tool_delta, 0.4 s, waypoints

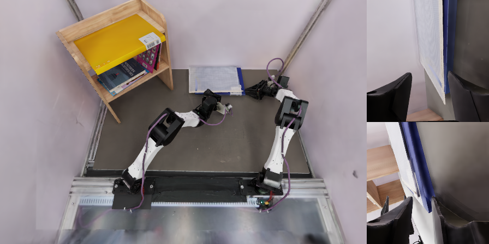R 381 915 721, -70 41 59, 30 91 -28, 25. L 133 877 669, 38 31 87, -3 95 -32, 48. Camera 938, -2 88 48, 100 2 0

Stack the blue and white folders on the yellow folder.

R501489517500500500501 L500500500500500500501
